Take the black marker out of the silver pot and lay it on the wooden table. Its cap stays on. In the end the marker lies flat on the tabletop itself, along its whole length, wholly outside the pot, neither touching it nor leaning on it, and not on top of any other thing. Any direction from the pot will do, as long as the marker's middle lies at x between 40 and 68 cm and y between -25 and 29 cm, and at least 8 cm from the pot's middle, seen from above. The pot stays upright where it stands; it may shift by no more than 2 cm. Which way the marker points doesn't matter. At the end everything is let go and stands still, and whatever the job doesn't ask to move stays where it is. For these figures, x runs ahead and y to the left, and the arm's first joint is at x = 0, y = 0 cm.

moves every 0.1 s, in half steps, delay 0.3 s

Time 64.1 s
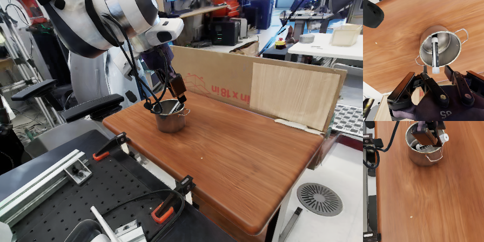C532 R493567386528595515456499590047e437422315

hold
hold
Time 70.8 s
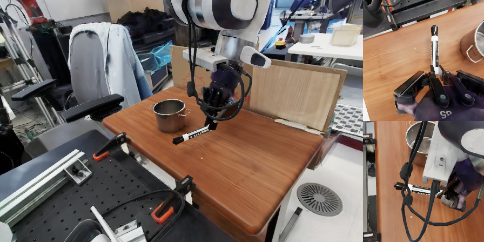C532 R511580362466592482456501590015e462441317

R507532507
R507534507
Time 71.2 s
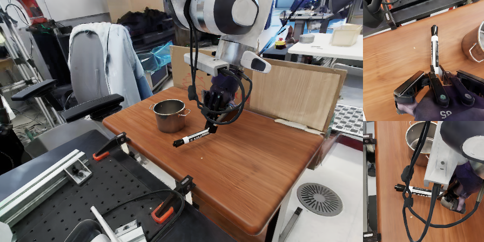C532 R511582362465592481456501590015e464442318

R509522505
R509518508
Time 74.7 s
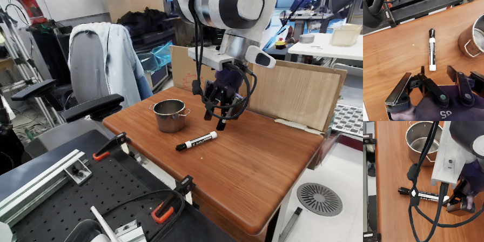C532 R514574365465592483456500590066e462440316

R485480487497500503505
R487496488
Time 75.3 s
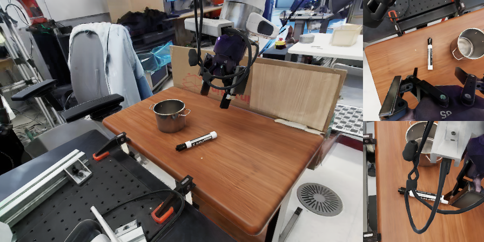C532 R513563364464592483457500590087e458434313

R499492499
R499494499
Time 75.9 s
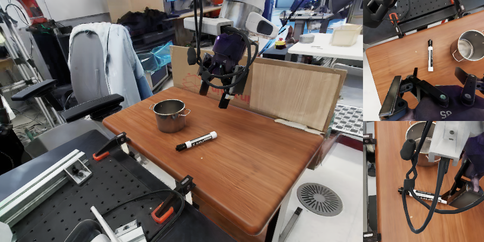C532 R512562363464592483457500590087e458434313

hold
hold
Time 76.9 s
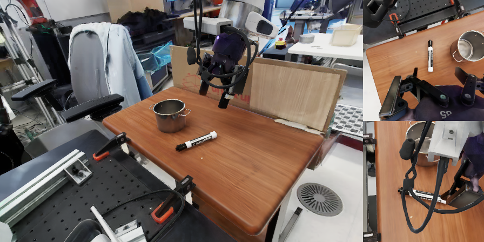C532 R512562363464592483457500590087e458434313

hold
hold
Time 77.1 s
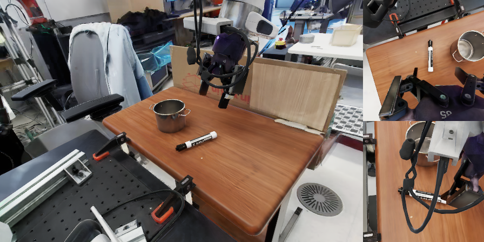C532 R512562363464592483457500590087e458434313

done
